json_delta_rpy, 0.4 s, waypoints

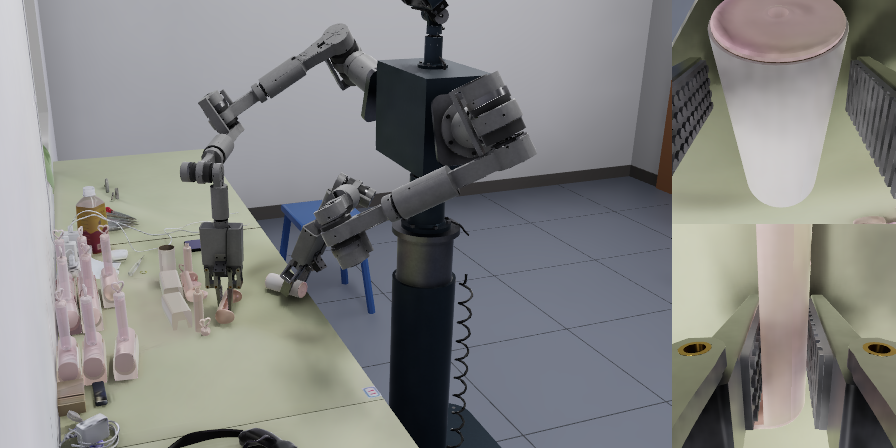R 468 -119 18, 0 -1 -100, 93 -37 0, 15. L 293 -139 24, 27 -33 -90, 78 62 0, 56. Base. Camera 774 1595 846, -30 -89 -34, -95 32 0

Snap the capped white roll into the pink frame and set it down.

{"right": {"position": {"x": -0.1, "y": 0.1, "z": 0.1}, "grip": 0.09}, "left": {"grip": 0.73}}
